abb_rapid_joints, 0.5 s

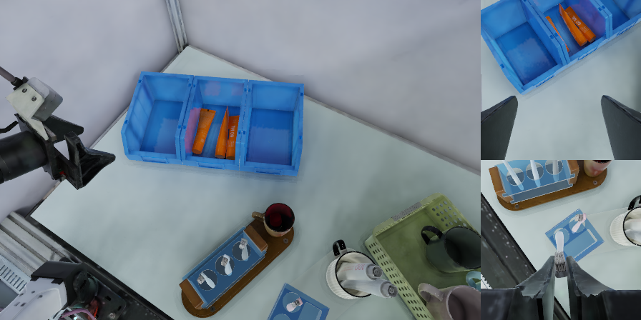R joints 47 51 69 -58 -6 -6, 148 -126 289, 45 64 -63, 82 -57 2, 10. L joints 26 47 62 -46 30 17, 244 343 304, 89 -14 -43, -15 -99 1, 84. Camera 149 -28 770, 38 24 -89, 52 -86 -2
T_ROB_R: MoveAbsJ [47.2,50.8,69.2,-57.8,-6.4,-6.0], vmax, fine, tool0;
T_ROB_R: g_MoveTo 10.0;
T_ROB_L: MoveAbsJ [25.8,46.8,62.3,-46.4,30.2,17.1], vmax, fine, tool0;
T_ROB_L: g_MoveTo 84.4;

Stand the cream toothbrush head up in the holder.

T_ROB_R: MoveAbsJ [47.3,52.0,67.4,-57.5,-6.3,-6.0], vmax, fine, tool0;
T_ROB_R: g_MoveTo 0.0;
T_ROB_L: g_MoveTo 85.0;
